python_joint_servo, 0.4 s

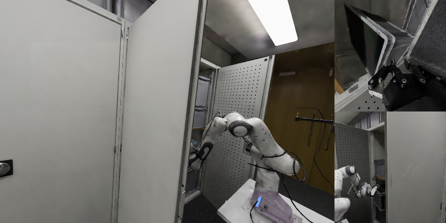R joints 61 38 -29 -123 -1 199 -63, 609 363 319, 66 20 -73, -69 -22 -69, 37. Camera -140 973 867, 80 -59 -9, -58 -81 9
arm.servo_j([1.058, 0.667, -0.508, -2.155, -0.022, 3.466, -1.091])
arm.gripper.move(0.037)

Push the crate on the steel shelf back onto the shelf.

arm.servo_j([1.073, 0.678, -0.528, -2.138, -0.009, 3.460, -1.076])
